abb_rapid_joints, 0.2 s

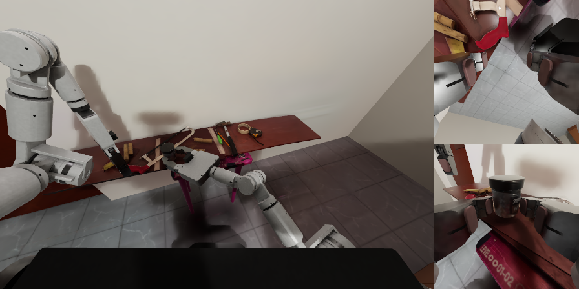R joints 120 -100 -120 -78 41 40 -33, 560 249 60, 56 78 -27, 81 -58 -2, 66. L joints -148 -74 114 -107 -69 148 -23, 440 433 116, -8 -1 -100, -66 -75 6, 102. Torso joints 97. Base. Camera 59 0 633, 71 0 -70, 0 -100 0
T_ROB_R: MoveAbsJ [120.4,-99.7,-120.2,-77.6,41.1,40.3,-33.2], vmax, fine, tool0;
T_ROB_R: g_MoveTo 66.5;
T_ROB_L: MoveAbsJ [-148.1,-73.7,114.0,-107.1,-68.7,148.0,-22.6], vmax, fine, tool0;
T_ROB_L: g_MoveTo 102.0;
Set_torso [96.9];
Set_base [0.0,0.0,0.0];

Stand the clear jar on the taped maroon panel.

T_ROB_R: MoveAbsJ [120.5,-99.3,-121.0,-76.9,41.8,39.2,-33.4], vmax, fine, tool0;
T_ROB_R: g_MoveTo 66.4;
Set_base [0.1,0.2,0.0];
